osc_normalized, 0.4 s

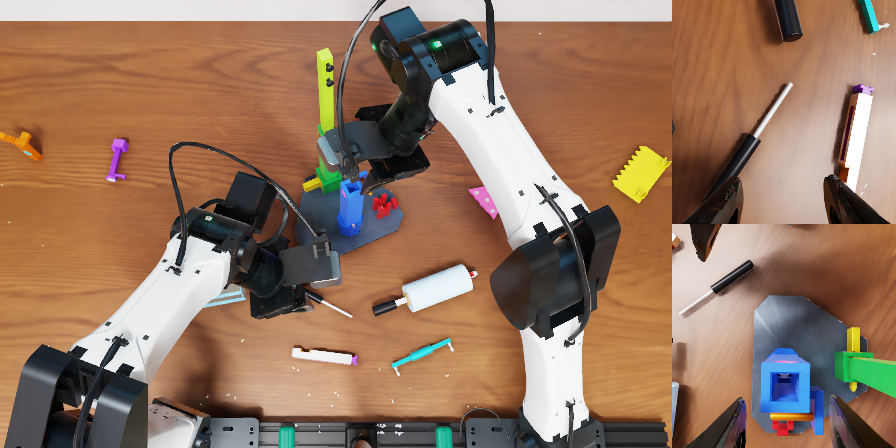R 352 4 194, -20 44 -88, 90 44 1, 37. L 204 84 96, -11 -51 -85, -98 -11 19, 37. Camera 29 36 909, 33 0 -94, 0 -100 0

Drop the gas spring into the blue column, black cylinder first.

[0.000, 0.000, 0.015, 0.003, -0.005, 0.001, 0.20, -0.099, -0.028, -0.025, 0.326, -0.102, -0.277, 0.19]
